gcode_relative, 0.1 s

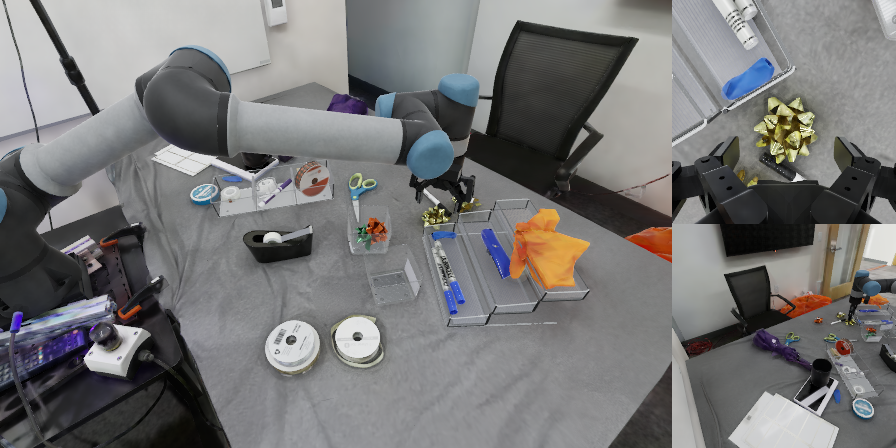R 830 -308 54, 0 0 -100, -43 90 1, 83. Camera 273 -731 613, 39 63 -67, 82 -57 -6

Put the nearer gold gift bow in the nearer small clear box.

G91 G1 X0.2 Y0.0 Z-4.2 A0.0 B0.0 C0.0 S82.9
